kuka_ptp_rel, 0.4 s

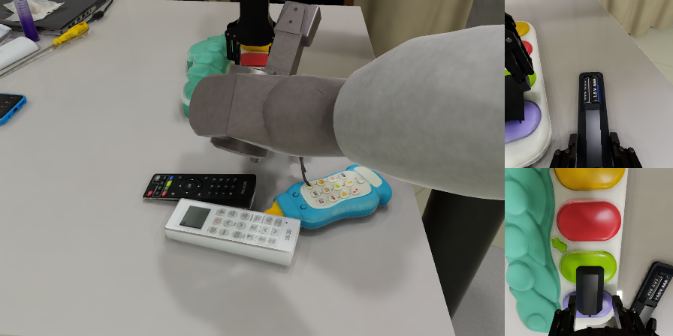R joints 115 10 -134 -92 -102 -49 -33, 387 -52 65, 0 0 -100, -100 6 0, 45. L joints -69 49 104 -92 -42 -9 -50, 309 33 13, -28 -77 -57, -94 34 0, 40. Camera 339 627 417, 6 -77 -64, -100 -8 1

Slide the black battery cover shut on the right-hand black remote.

R: PTP_REL {A1 -0.67, A2 0.54, A3 0.87, A4 0.24, A5 -1.28, A6 -0.77, A7 -0.49}
R: GRIP(45.7)
L: GRIP(0.0)
